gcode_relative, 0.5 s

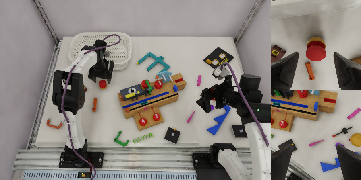R 213 -237 234, 66 48 -57, 56 -83 -6, 91. L 402 239 58, 22 -2 -97, -11 -99 0, 71. Camera -182 46 958, 50 1 -86, 1 -100 -1

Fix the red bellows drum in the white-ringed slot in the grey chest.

T2 G91 G1 X0.0 Y-0.5 Z-1.2 A0.0 B0.0 C0.0 S31.6
